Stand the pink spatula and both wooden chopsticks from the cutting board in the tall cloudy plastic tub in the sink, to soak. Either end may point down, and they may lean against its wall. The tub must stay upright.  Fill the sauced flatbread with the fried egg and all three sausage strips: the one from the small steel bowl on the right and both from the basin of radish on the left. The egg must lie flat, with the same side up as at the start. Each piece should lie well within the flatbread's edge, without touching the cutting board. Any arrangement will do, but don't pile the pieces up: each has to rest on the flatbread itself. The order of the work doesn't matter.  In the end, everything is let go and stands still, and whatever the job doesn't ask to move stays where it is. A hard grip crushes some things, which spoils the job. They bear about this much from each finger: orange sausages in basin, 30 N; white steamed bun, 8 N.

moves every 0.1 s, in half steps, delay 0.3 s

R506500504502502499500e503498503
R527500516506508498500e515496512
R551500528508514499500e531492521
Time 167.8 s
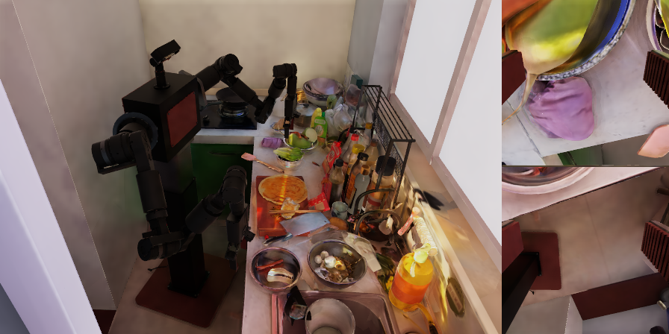C535 R491750468500600502466502406087e440719459 L552749685501600501466502406087e525721723

R573500542513520500500e545486530
R591500556515526499500e555480540
R601498567515528501500e564472547
R608498575514530503500e569464554
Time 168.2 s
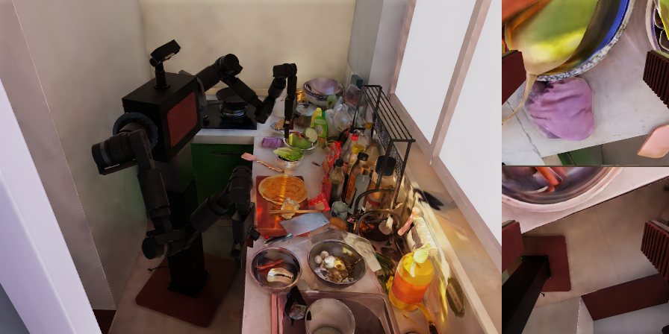C535 R498750471501600505458505409087e444717461 L552749685501600501466501406087e525721723

R609498584511532507500e572454559
R606496587505530507500e570446564
R600494587500528506500e566440565
R590492584498528507500e563436567
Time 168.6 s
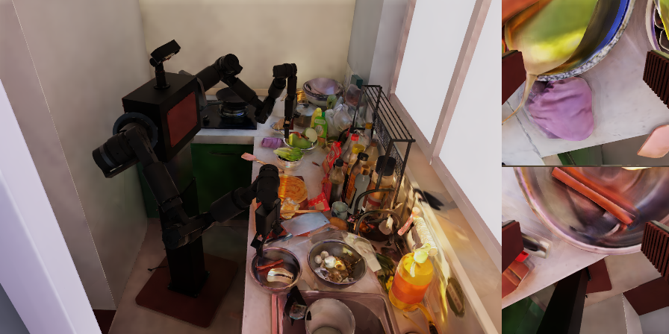C535 R519750484502599514438512422087e456711471 L552749685501600501466501406087e525721723

R581492575493528505500e554434566
R569492566489526504500e545434560
R558490553486522503500e538434557
R547488540485518501500e529442549
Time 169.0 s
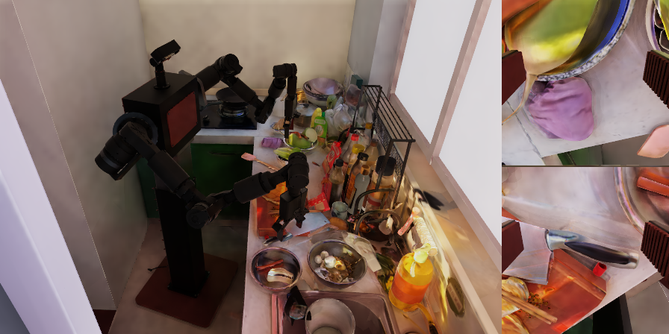C535 R541750502500599512419507442087e470697485 L552749685501600501466501406087e525721723

R535488532487514500500e521452541
R525490523491510499500e514464531
R516494513495506498500e506482517
R505498509e503494508
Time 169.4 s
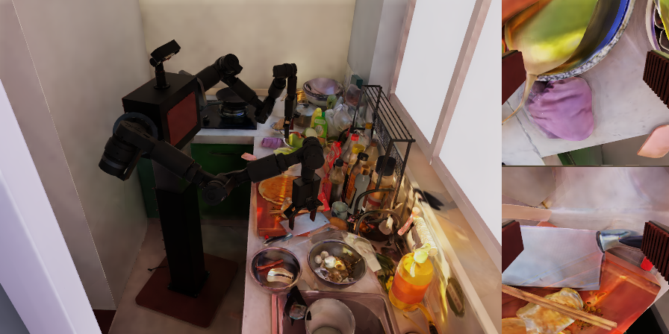C535 R550748509499600503411501454087e477686493 L552749685501600501466501406087e525721723

R500500506
R499500504
R499500504
R500500506
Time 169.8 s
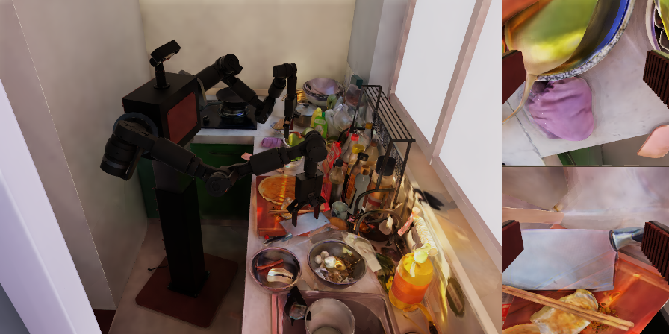C535 R553747511500600499410500457087e478682497 L552749685501600501466501406087e525721723

R501500504
hold
hold
hold
R495510498500500500460
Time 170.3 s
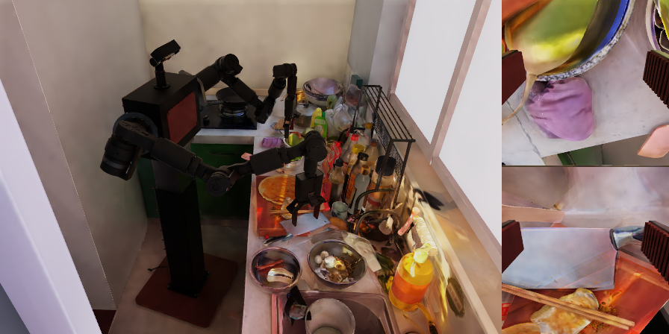C535 R553747511500600499410500457087e478683497 L552749685501600501466501406087e525721723

R492520495501500502460
R489526493501500502460
R490526495500500500460
R489526493500498500474
R489526493500498500488
R491526493
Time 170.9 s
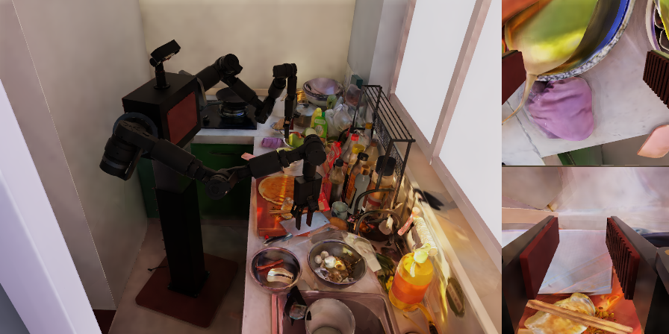C535 R551751511500600499410499457032e477685496 L552749685501600501466501406087e525721723

R492526495
R492526496
R494526496
R495526498
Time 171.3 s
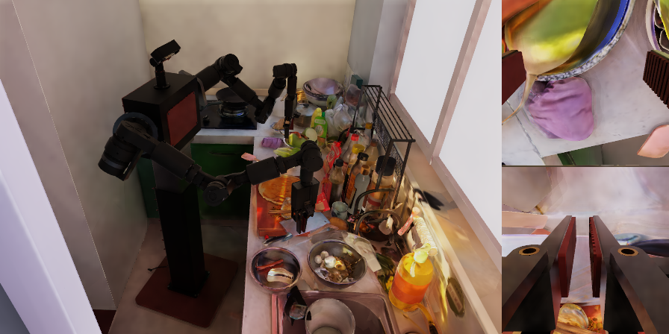C535 R549756509500600499410499456011e475690494 L552749685501600501466501406087e525721723

R495528498
R497528497
R496526499
R494522502
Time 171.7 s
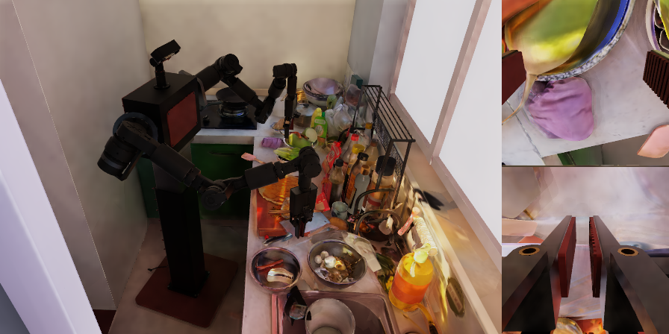C535 R548761508500600499410499457011e474694493 L552749685501600501466501406087e525721723

R493516505
R493510511
R492504514
R493502515
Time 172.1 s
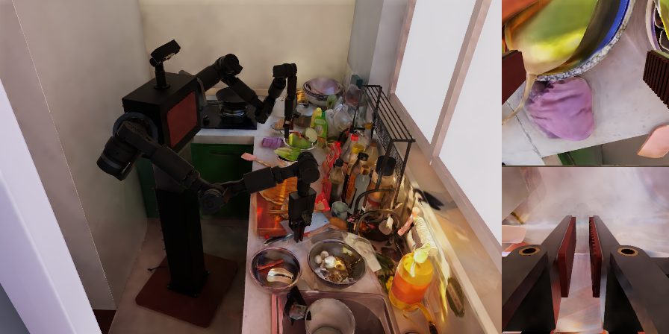C535 R547766508500600499410499457011e472697493 L552749685501600501466501406087e525721723

R495502515
R495500510
R496500506
R498480501501502502500
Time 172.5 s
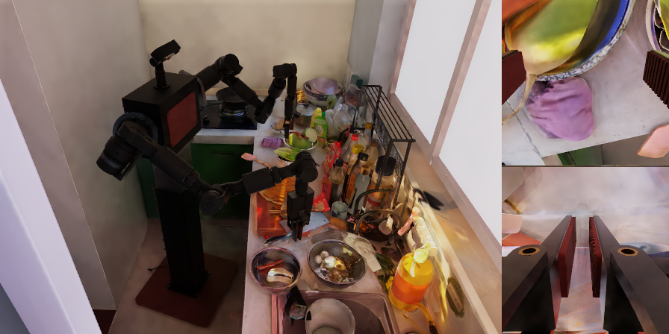C535 R546767511500600499410500457011e472698494 L552749685501600501466501406087e525721723

R499458498503504501500
R498452505504512499500
R493454511506520498500
R488466515509528497540
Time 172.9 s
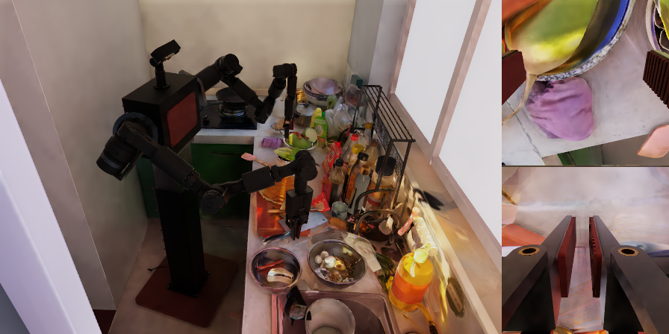C535 R545764512499600500409499458011e472698494 L552749685501600501466501406087e525721723

R487476517509534497540
R485480518510534498540
R483480519512534498540
R483478519511534496532
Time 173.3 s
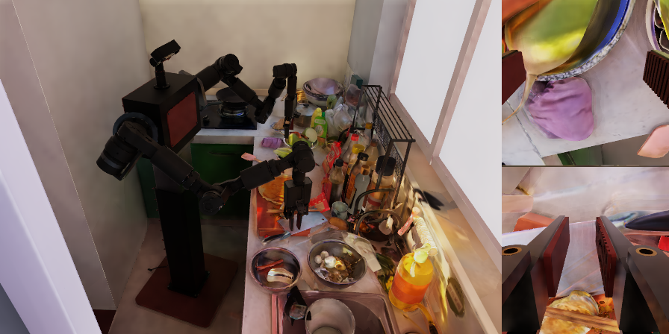C535 R543756515502600504403503475031e472698494 L552749685501600501466501406087e525721723

R483478519509532497520
R483480519510532498507
R484480521512534498500
R486480520511534496500
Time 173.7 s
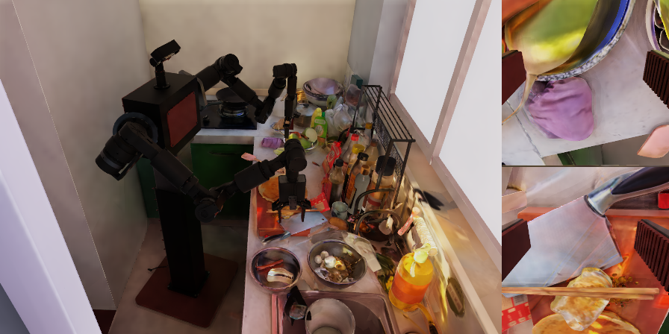C535 R539751519506599512400506505084e469705495 L552749685501600501466501406087e525721723

R485480518509534497500
R483480519510534498500
R484480521512534498500
R484480521511534496500
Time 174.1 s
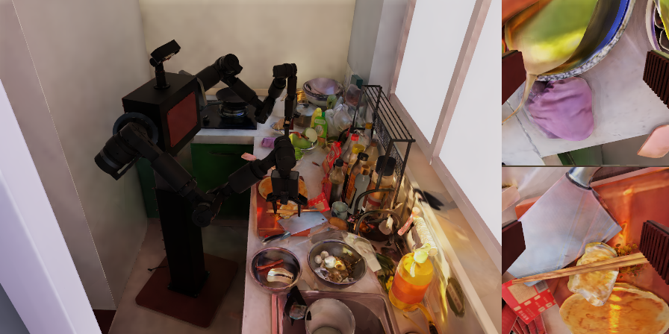C535 R536746524512598518405506531085e466710499 L552749685501600501466501406087e525721723

R484478521509534497500
R484478521509534497500
R484480521511534496500
R485480518512532498500
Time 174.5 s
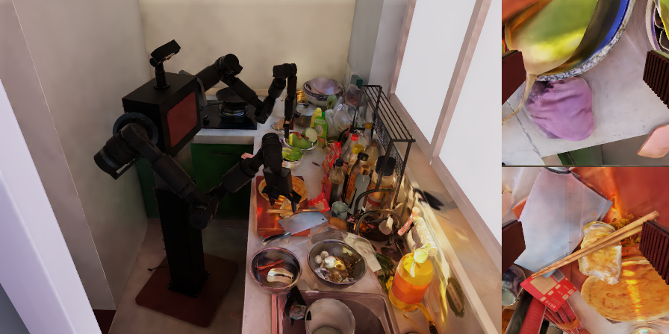C535 R533742527519596521415505553085e464714504 L552749685501600501466501406087e525721723

R485480518510530498500
R490486514506522498500
R493492509504514499500
R495496504502506499500e497504491
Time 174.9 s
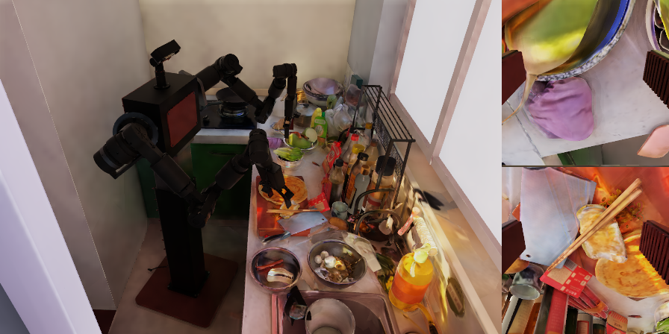C535 R530738531526594523432501573085e461717510 L552749685501600501466501406087e525721723

Re499502485
hold
hold
hold
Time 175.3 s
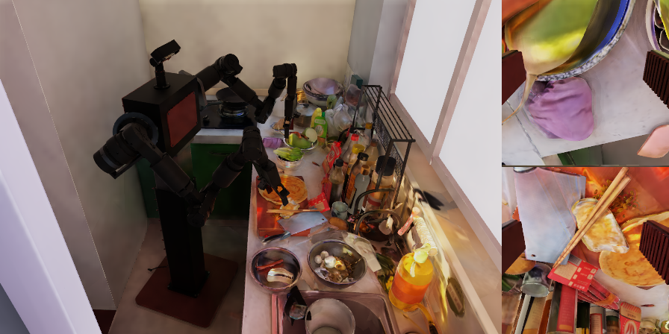C535 R529736533529593523439500579085e460718513 L552749685501600501466501406087e525721723

R498510505499508504494
R495520510497516510494
R492524514495516510489
R491526512495516510489
R492524514497518510489
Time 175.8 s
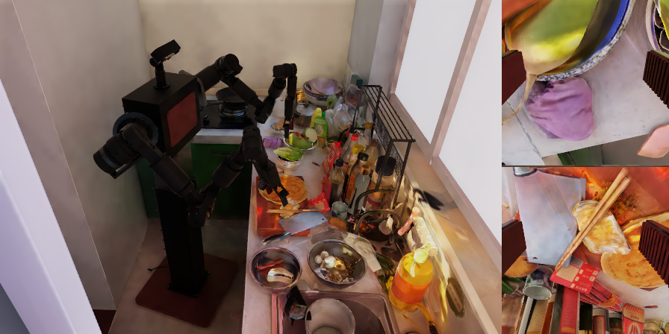C535 R528738533528594520444499583079e459719513 L552749685501600501466501406087e525721723

R492522514497518510489
R492522514495516510489
R492524514495516510489
R492524514495516510489e490496548
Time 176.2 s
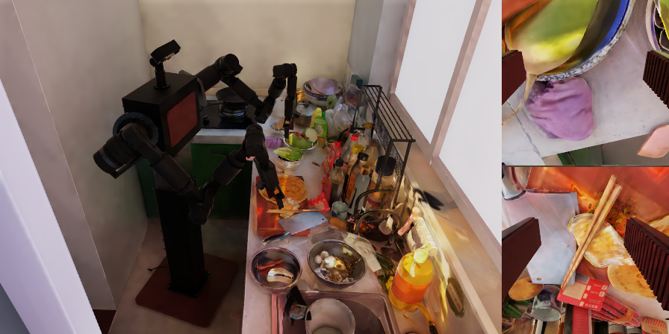C535 R526743536523596514456498590063e458719518 L552749685501600501466501406087e525721723

R492524514495516510489e489496553
R491522516497518510489
R491522516497518510489
R492524514495518510489
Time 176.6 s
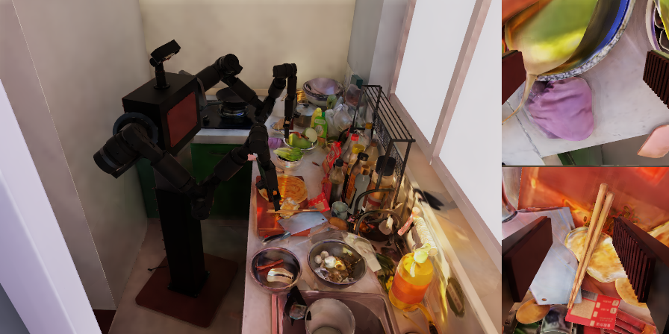C535 R525747537518598508466498594046e457718524 L552749685501600501466501406087e525721723

R492524514495516510493e491490546
R493524511496512508500e487492547
R493524511498512507500
R495524508499506504500
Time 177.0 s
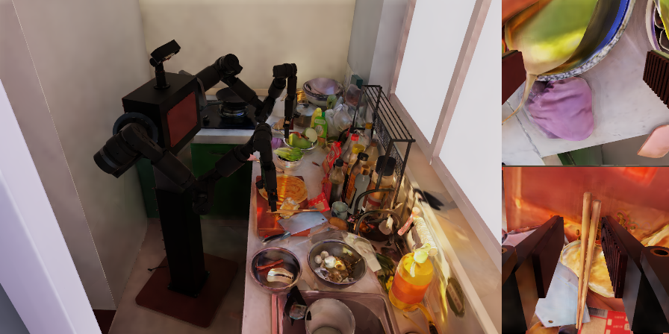C535 R523752540511599503480499598029e456717530 L552749685501600501466501406087e525721723

R497524503
R500522500
R500520500e487504516
R498514501e489502517
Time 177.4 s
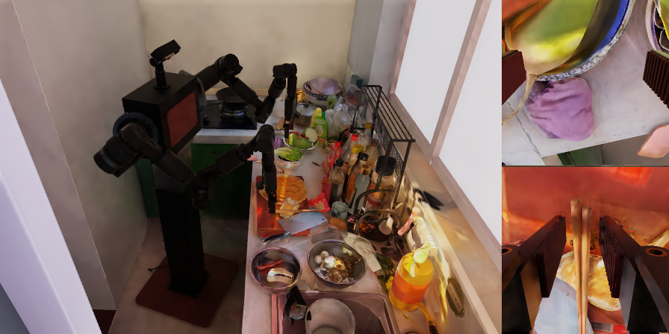C535 R523757542508600501486500599027e454716536 L552749685501600501466501406087e525721723

R497510503
R500504500500500500494
R500500500500500500494
R500500500500500500489
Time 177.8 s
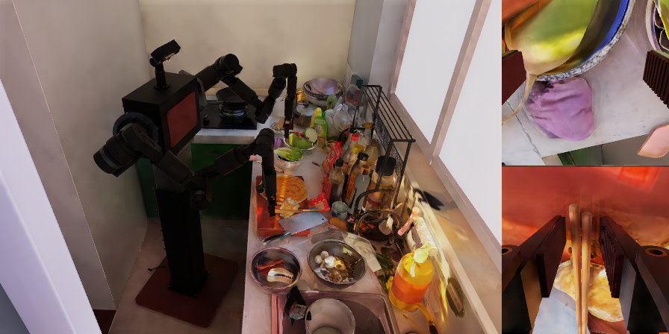C535 R522761542508600501486500599027e452718538 L552749685501600501466501406087e525721723

R500502500500500500489
R500500500500500500490
R500500500500500500493
R500500500500500500495
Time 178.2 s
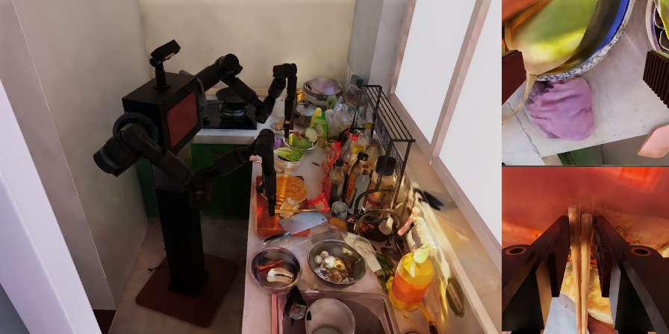C535 R522761542508600501486500599016e452718538 L552749685501600501466501406087e525721723

R500500500500500500495
R501478497500498500504
R504454492
R510436469500486500500
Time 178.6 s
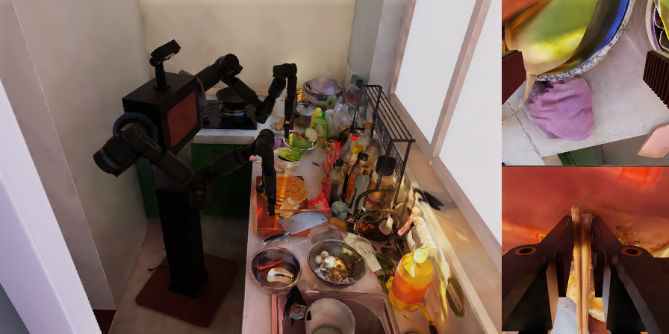C535 R522761542508600501486500599013e453717538 L552749685501600501466501406087e525721723

R518430449500476500500
R525430429499472498500
R529428417499468498500
R528432413500466500500
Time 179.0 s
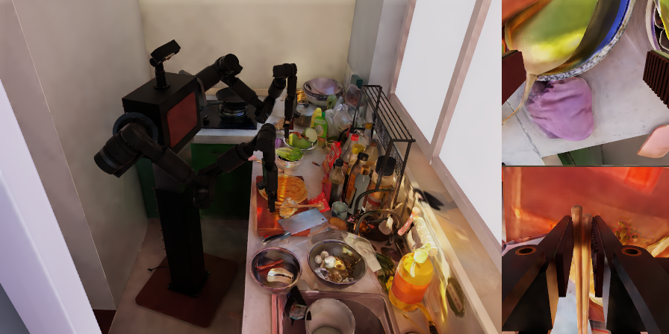C535 R523752538507600502478500598013e458713534 L552749685501600501466501406087e525721723

R528432413500466500500
R528432413499468498500
R527432411499468498500
R526432414500466500500
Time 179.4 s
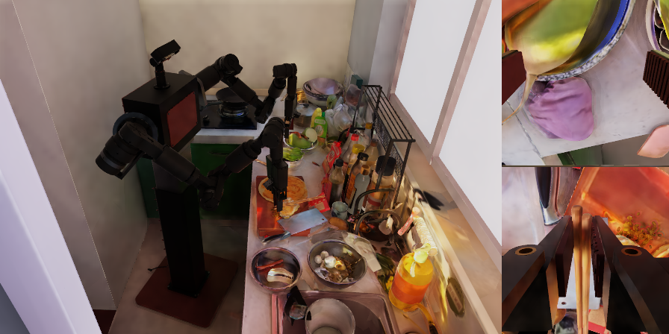C535 R529736519506600504450500587013e470703518 L552749685501600501466501406087e525721723

R526432414500466500500
R526430414500466500500
R525430412500468500500
R525432412500468500500
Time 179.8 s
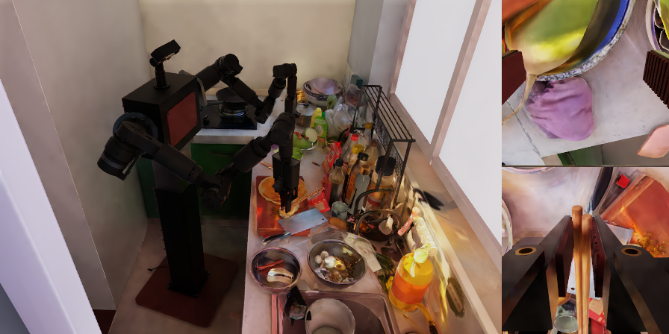C535 R534724504505600505431500572013e476692505 L552749685501600501466501406087e525721723

R525432416499466498500
R524432419499468498500
R522436422500470500500
R517452443500480500500
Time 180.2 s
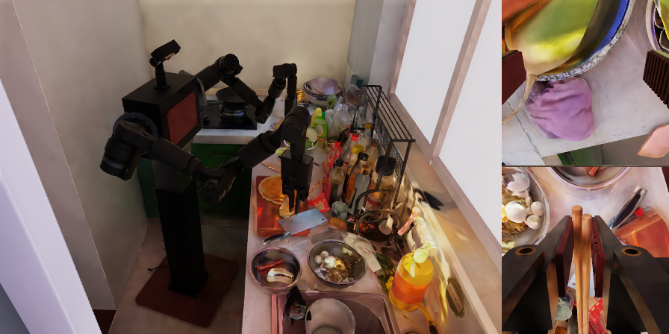C535 R539710487503600506414499550013e480675491 L552749685501600501466501406087e525721723

R512466462500488500500
R505482483500494500500
R501492496
hold
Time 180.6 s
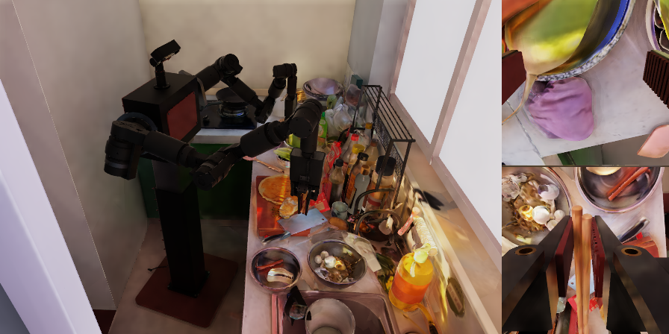C535 R543699473502600507405500532013e479656483 L552749685501600501466501406087e525721723

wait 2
R505506483497498497500e498506494
R520518439486494490500e497522486
R538532382469490486500e493540475
R548534334453484483500e489556464
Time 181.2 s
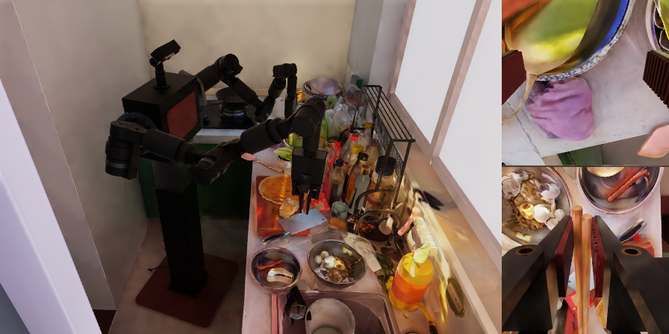C535 R544698472502600507405500530013e479653482 L552749685501600501466501406087e525721723

R548522297440478481500e481570454
R539500281429472486500e474580448
R529474287421468495500e468578448
R521450312422466501500e463572450
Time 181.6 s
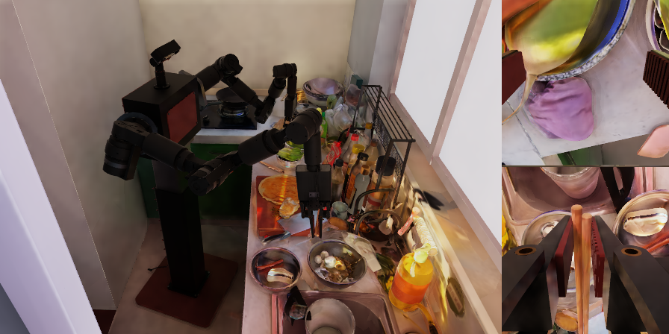C535 R554703439517596476403520512013e476664475 L552749685501600501466501406087e525721723

R515436350426468506500e459566453
R511432390433472509500e462554461
R508442429448478510500e470538470
R505464462470488507500e481522483
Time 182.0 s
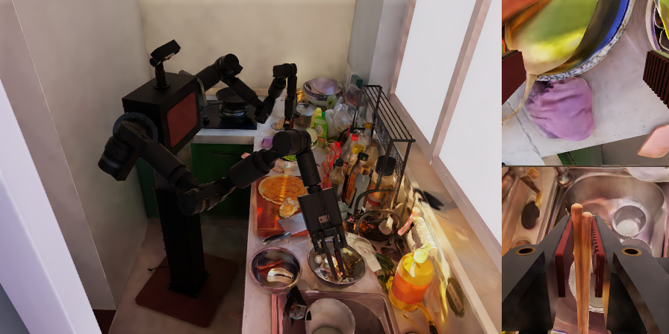C535 R559693400529569434405517475013e470678465 L552749685501600501466501406087e525721723

R502488487490496502500e494508494
hold
hold
hold
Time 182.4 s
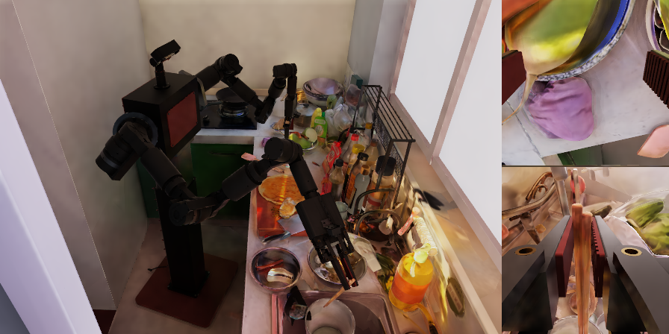C535 R561685390534553422407504462013e465685461 L552749685501600501466501406087e525721723

hold
R500510500e501502502
R507540502500506500500e502510510
R514580508502512499500e505518519
R516616513503514501500e504530528
R515642518500514500500e502538533
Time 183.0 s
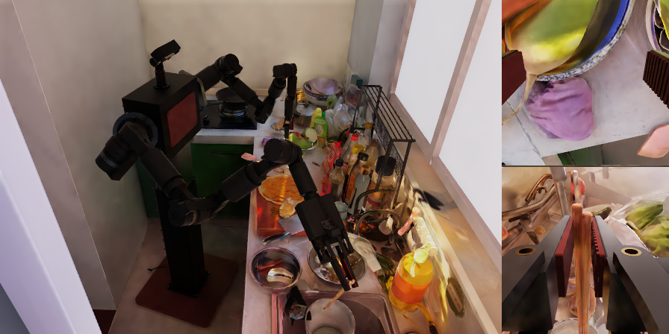C535 R561687389533551421407506464013e465687462 L552749685501600501466501406087e525721723

R511658526497514499500e499544539
R505664530494514500500e499544543
R499660532492510501500e499542545
R493650534492506501500e496540542
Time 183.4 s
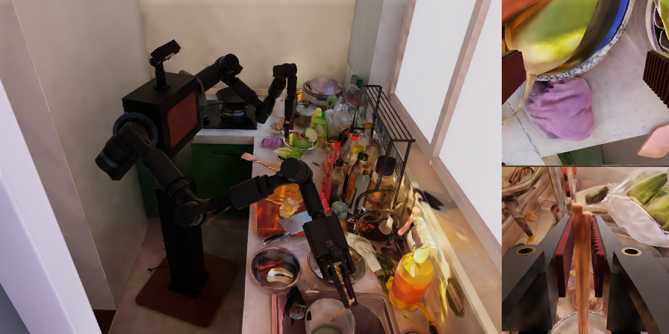C535 R565714393526551418403509475013e465693467 L552749685501600501466501406087e525721723

R491630535493504498500e495536538
R490608531493502498500e495528534
R493584526493500498500e497522527
R495548515e497514516
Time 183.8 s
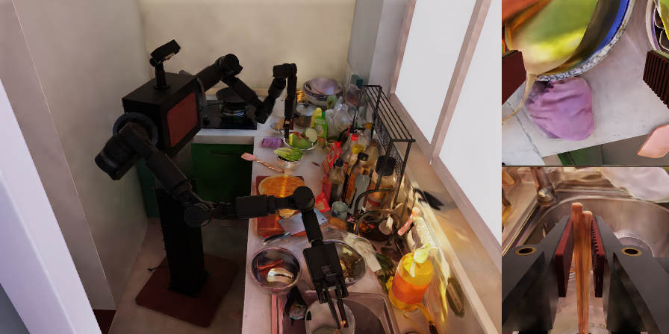C535 R564745399521546414402510482013e464701475 L552749685501600501466501406087e525721723

R496518506e498506507
R499504503
hold
hold
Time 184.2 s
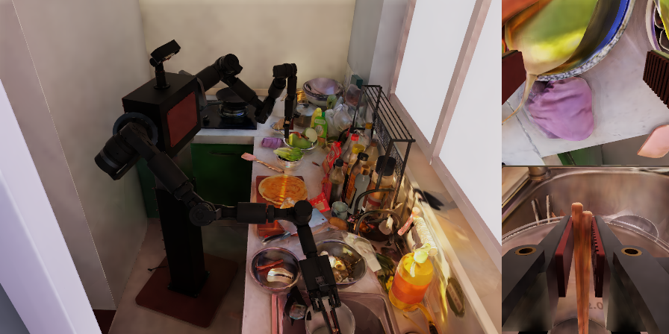C535 R563757403521544412402510482013e464705479 L552749685501600501466501406087e525721723

hold
R499496503500500500514
R498494505500500500514
R497482516500500500511
R494470524
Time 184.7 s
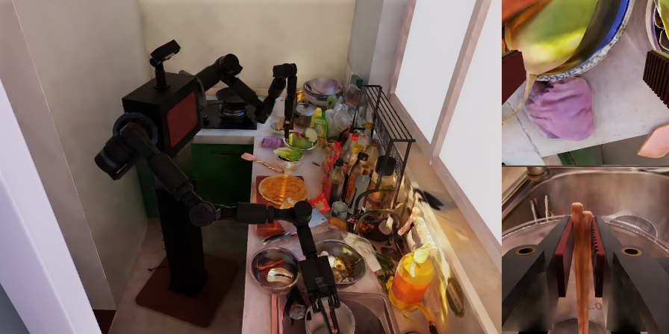C535 R562757403521543412402510482014e464705479 L552749685501600501466501406087e525721723

R491450535
R490436544
R491428550499500498540
R489424553500500500540
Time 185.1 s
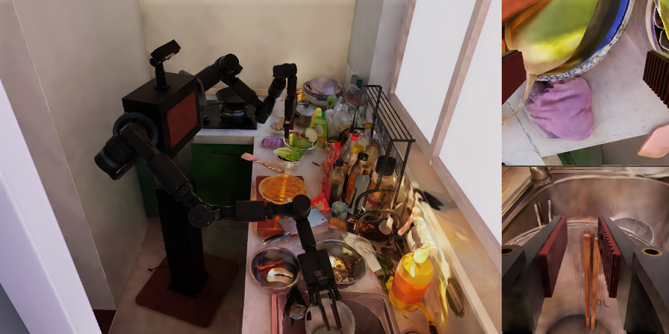C535 R561750408520543412402510482025e463706478 L552749685501600501466501406087e525721723

R491442539500500500540
R495462527501500497531
R498482513500498500519
R501494502500500500509
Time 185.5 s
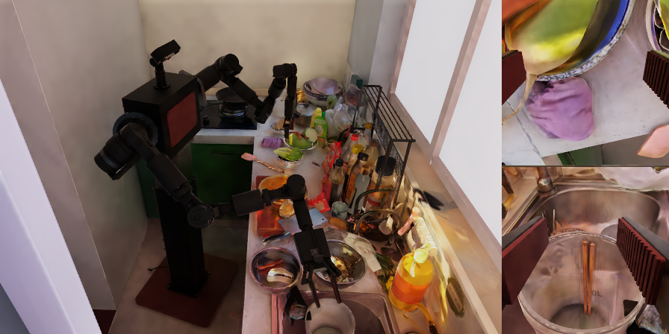C535 R559737416520543412402509482061e462706477 L552749685501600501466501406087e525721723

hold
hold
hold
hold
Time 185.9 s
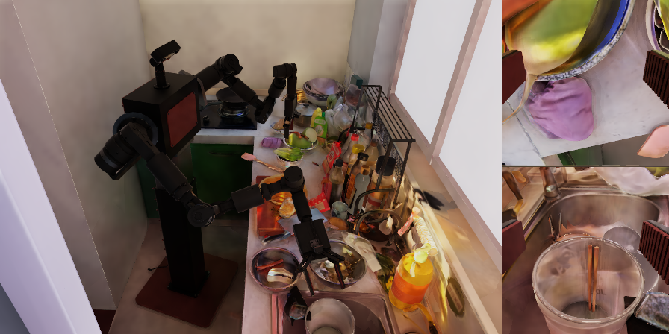C535 R559733419521543412402510481085e463705477 L552749685501600501466501406087e525721723

R494504506505504496500e501502502
R479514525519514487500e502504510
R463528550536526476500e506508521
R445538576550540469500e507510531
R434542601562550465500e510510539
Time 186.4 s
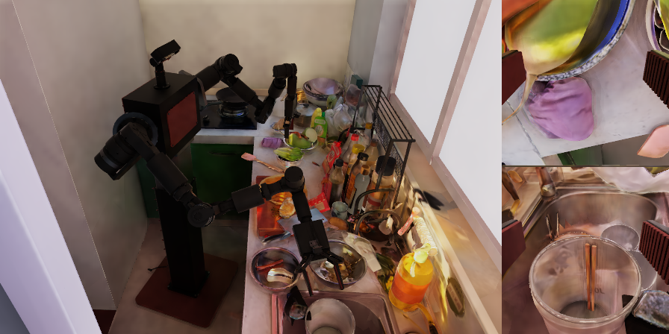C535 R557734419519545413402513485085e463705478 L552749685501600501466501406087e525721723

R425542621571558466500e511510543
R422534635574562471500e510510545
R420522644573564478500e510508545
R425508640569562484500e507508542
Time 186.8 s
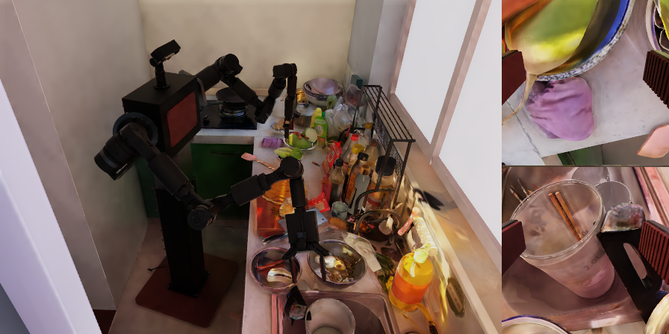C535 R545742437508573432410535527085e465707484 L552749685501600501466501406087e525721723

R434496628562554488500e505508537
R441490607551544494500e503508531
R457488580538532499500e502504523
R475492548523520500500e503502514
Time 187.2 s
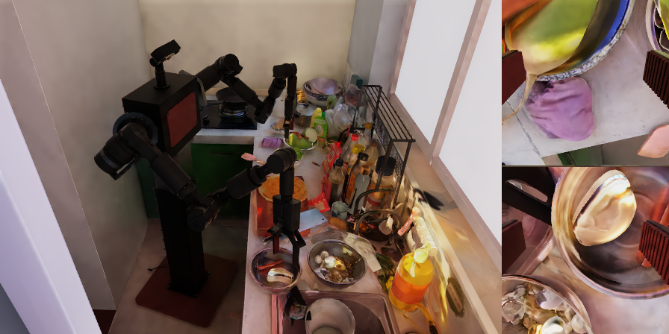C535 R528746466500597475442520579085e467708493 L552749685501600501466501406087e525721723

R492496518510508498500e500502506
R498498505
hold
hold
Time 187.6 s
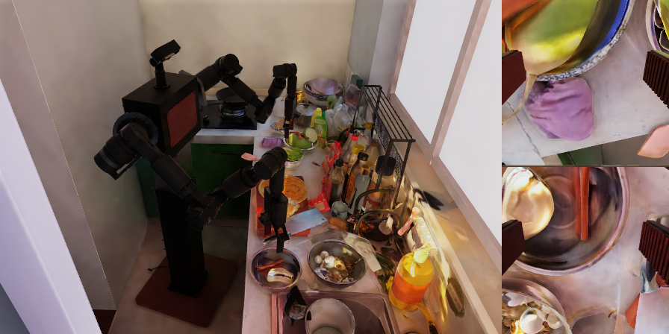C535 R521744480500600499460500592085e467709497 L552749685501600501466501406087e525721723

hold
R497510499500500500495
R497518497500498500495
R497520497499498503495
R495520498499500503490
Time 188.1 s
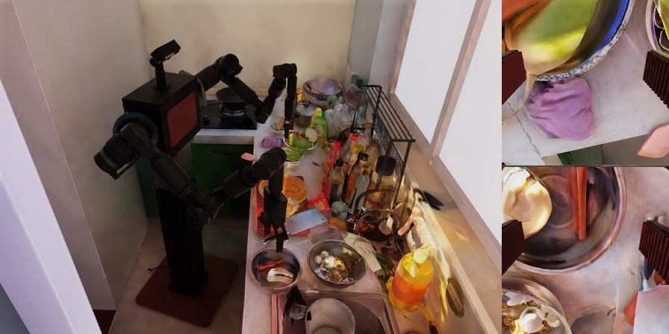C535 R520744480500600500461500592085e467709497 L552749685501600501466501406087e525721723

R495522498500500500490
R495522498500500500490
R497520497500500500490
R497520497500500500490
